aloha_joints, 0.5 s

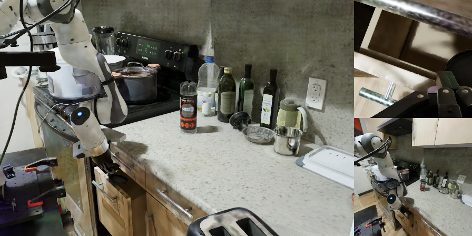R joints 33 48 -9 -127 147 157 31, 423 171 318, 33 30 -90, 52 -85 -10, 1. Camera 162 -957 996, 42 83 -36, 89 -45 -1
[0.580, 0.841, -0.159, -2.214, 2.573, 2.732, 0.533, 0.01]

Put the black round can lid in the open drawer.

[0.583, 0.869, -0.167, -2.170, 2.546, 2.757, 0.568, 0.00]
